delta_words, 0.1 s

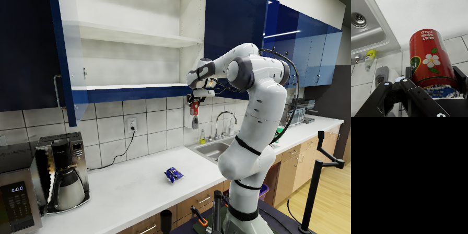R 133 208 1204, -13 86 49, -97 0 -24, 58. Camera 720, 0 24 97, 100 0 0

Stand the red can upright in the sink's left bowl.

R right 22 down 48 near 5 tipnear 1 cw 3 close 40
